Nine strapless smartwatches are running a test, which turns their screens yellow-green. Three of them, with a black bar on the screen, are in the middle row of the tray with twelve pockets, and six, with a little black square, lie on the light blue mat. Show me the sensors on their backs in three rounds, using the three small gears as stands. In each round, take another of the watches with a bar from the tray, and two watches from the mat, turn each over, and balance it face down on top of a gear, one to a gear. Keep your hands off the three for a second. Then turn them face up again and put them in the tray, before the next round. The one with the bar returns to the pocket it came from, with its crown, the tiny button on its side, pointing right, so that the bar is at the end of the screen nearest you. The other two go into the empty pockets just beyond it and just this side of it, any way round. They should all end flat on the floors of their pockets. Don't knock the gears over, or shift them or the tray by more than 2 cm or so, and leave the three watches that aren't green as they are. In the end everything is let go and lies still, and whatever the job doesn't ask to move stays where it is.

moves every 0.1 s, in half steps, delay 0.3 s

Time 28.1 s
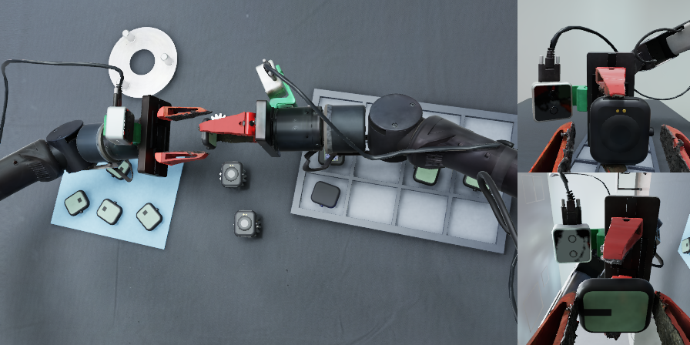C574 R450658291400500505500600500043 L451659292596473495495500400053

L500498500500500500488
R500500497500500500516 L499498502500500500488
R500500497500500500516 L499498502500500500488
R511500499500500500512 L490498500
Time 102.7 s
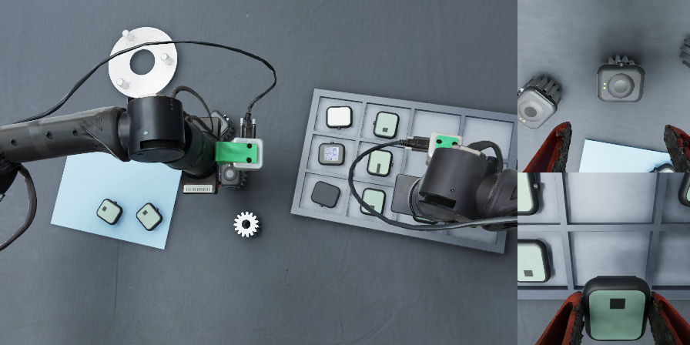C574 R523696267500600500597500477037 L444692287500600501496501400058

R494552498 L510554488
R496530499 L506532492
R496514499 L504516495
R497504503502500501514 L504504498500502500471
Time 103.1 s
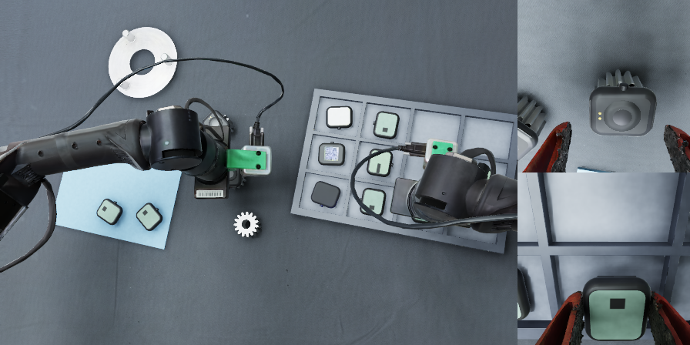C574 R523708268500600501598500478037 L445704286499600500496500400058

R497502503502500501509 L504502501500502500471
R499500502500500500505 L506500499500502500483
L504500498498502499487
R497488500 L504492498498502499487
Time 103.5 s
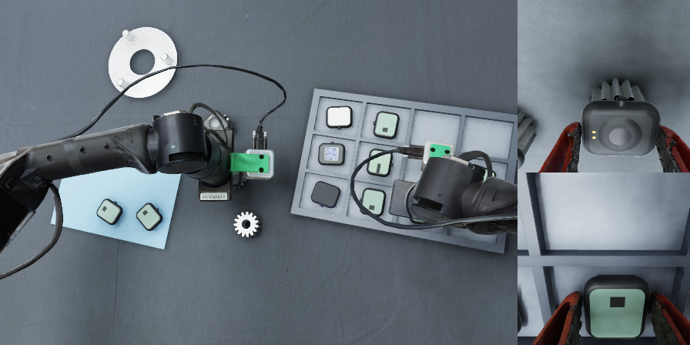C574 R522710268500600501598500478046 L445706286499600500496500400043

R498476499 L503482500501500498487
R492460501501498506500 L504464498499502494490
R485446506500496513500 L503448503499504492490
R465440515498494532508 L500444513493506474490
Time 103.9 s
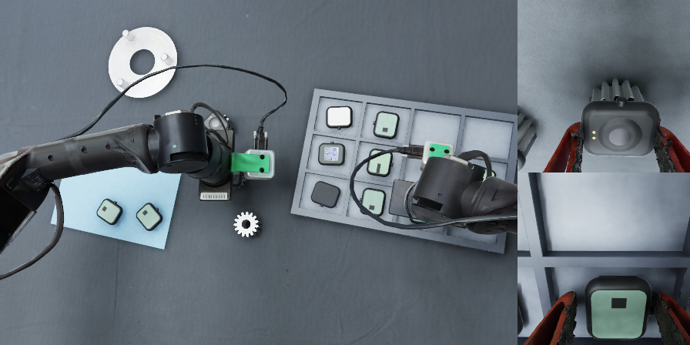C574 R522709267500600500598500478045 L446706285499600500496499400043

R442438525498490547509 L500446516485510458490
R428436535497492559505 L491446521481506444490
R425434540496494566500 L487446523478504434490
R422432543497498567500 L484446523478498431490
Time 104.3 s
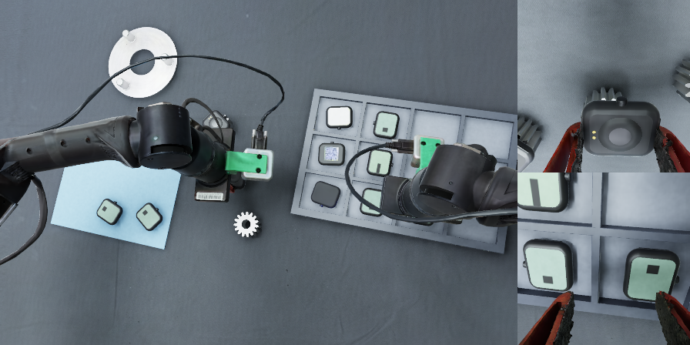C574 R512698269478598497597521485053 L449696284518598491488493401043

R418434542499500566500 L484450526478490434490
R413434541502502568500 L487452523484484433490
R408434539503502569500 L491456518485482432490
R411440534505506568500 L489458514490480433490
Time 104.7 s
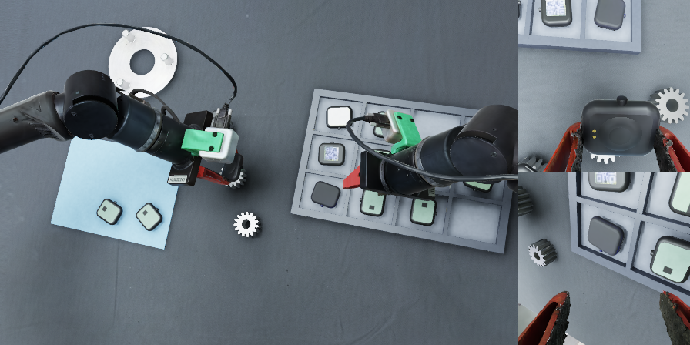C574 R496685276435576494576564489053 L451684286561575476478487403043

R411442534507508567500 L490460515494474434490
R417448531508508560500 L491466511499476440490
R422454527507508555500 L492472507501480444490
R428468519506504543500 L495478503500486459490
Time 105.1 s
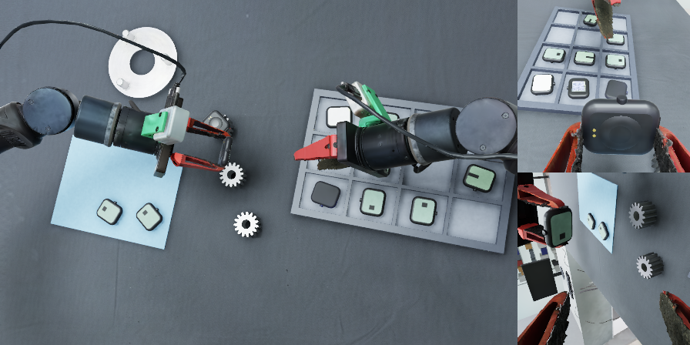C574 R478670284406535499535593495053 L453673290592534483484493402043

R435482514502502532500 L496488502498490470490
R448494507501502518500 L496494502500494484490
R460500502500500510500 L499498502498496493490
R479502501
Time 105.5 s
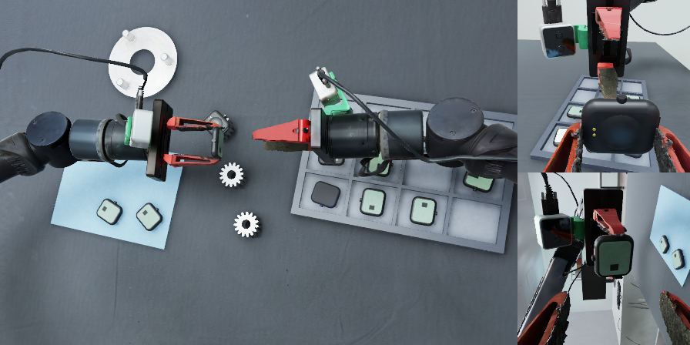C574 R465663289400504505504600501053 L452667291600503494494500400043

R489502501
hold
hold
hold
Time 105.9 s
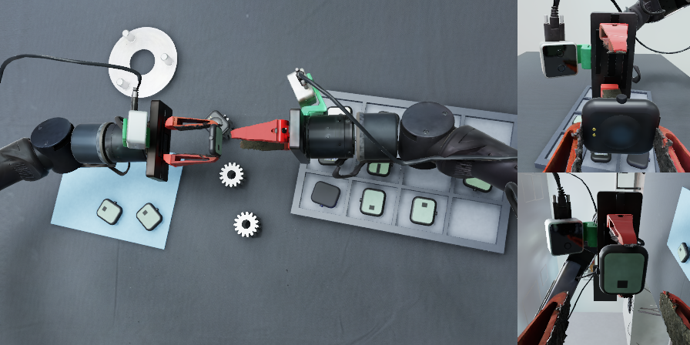C574 R460663289400500505500600501053 L452667291600501495495499400043

hold
hold
hold
R486506502
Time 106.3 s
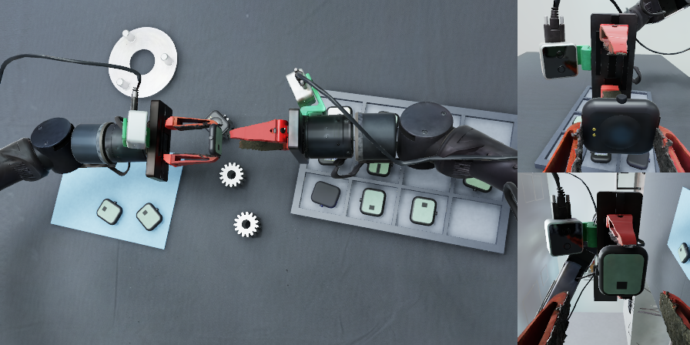C574 R459663289400500505500600501053 L452667291600500495495499400043

R470512502
R454512499500500497500
R449508500
R461500497
R475498496
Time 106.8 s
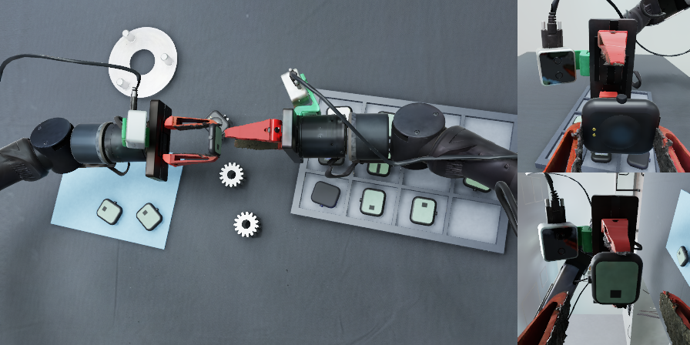C574 R455665290400501507501600500053 L452667291600500495495499400043

R490498497502498501470
R497500497502500501470
R498500499500500500483
R500500497500500500488
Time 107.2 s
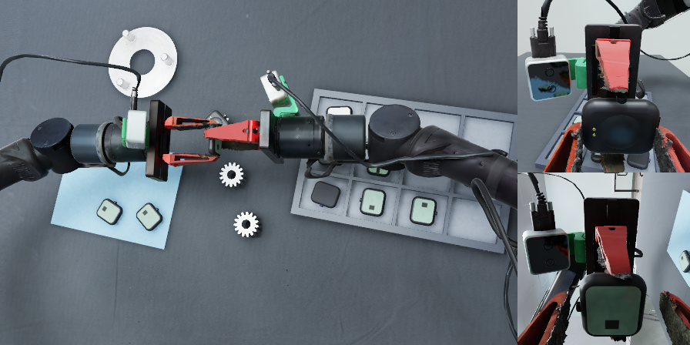C574 R450665290400501506501600501039 L452667291600500495495499400043

R501500498500500500488 L500500500500500500516
R501502498500500500488 L498500499500500500516
R510500498 L490500500500500500512
R520498498 L479500501
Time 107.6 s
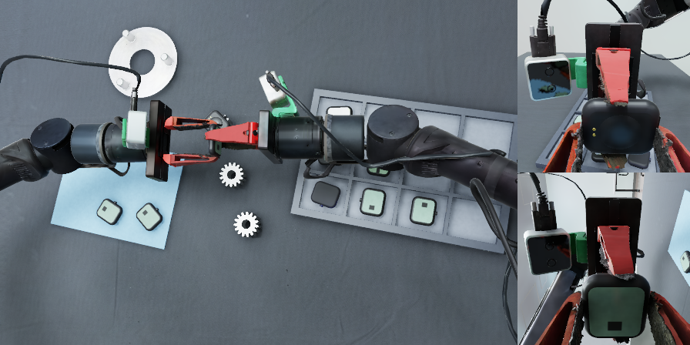C574 R450665290400501506501600501037 L452667291600500495495500400046

R540500501499500494490 L468504505498502506500
R557504502499500489490 L464506507493502512500
R580514505497500469490 L470512515483504530500
R595518512495500452490 L478518521475506547500
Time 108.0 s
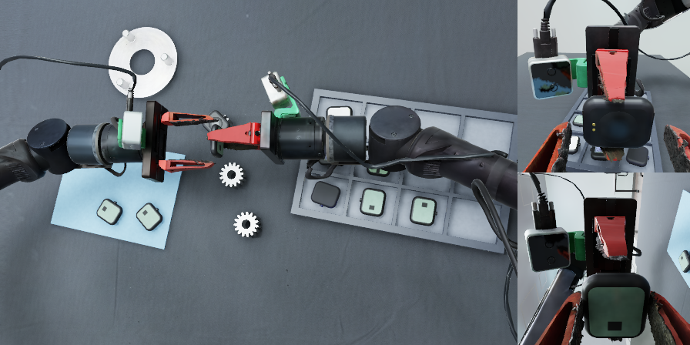C574 R452666290400502506502600499037 L449667291600501494494497400058

R615518520499502440490 L486516530478508559500
R623522522497504433490 L489516532479508565500
R627524520495502432490 L498512532485502567500
R625524520495502432490 L502512530487498567500
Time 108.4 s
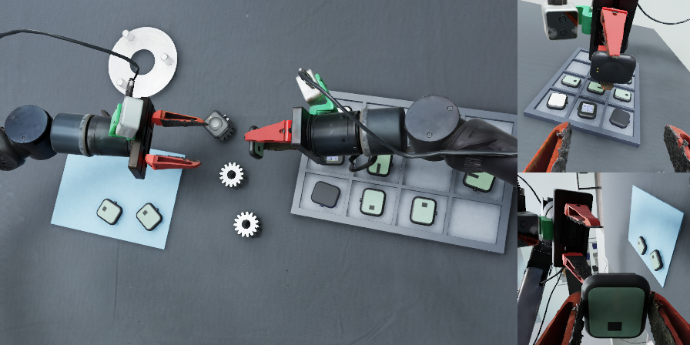C574 R469672291406532505532594492037 L443673293595530487495474404058

R622524521497504431490 L503512528494490565500
R621524522497504431490 L503514531500484567500
R619524521495504432490 L503516525507478565500
R615524520497506433490 L507514523511472563500
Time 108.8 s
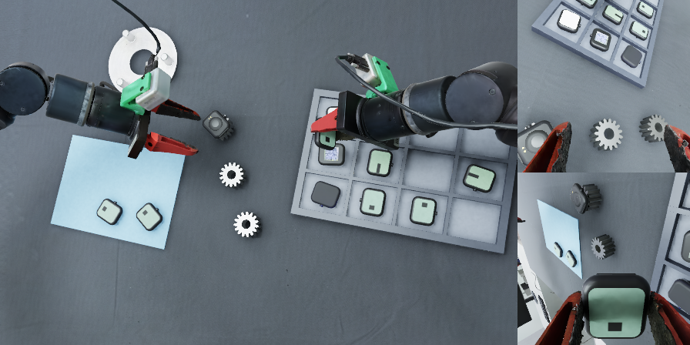C574 R493680294433574503573567486037 L440679298570569484517462409058

R603524518498506439490 L508514519513470557500
R590522516495504445490 L512514517513470551500
R568526514497504456490 L514520511511476537500
R548528513499502469490 L517526508509484527500
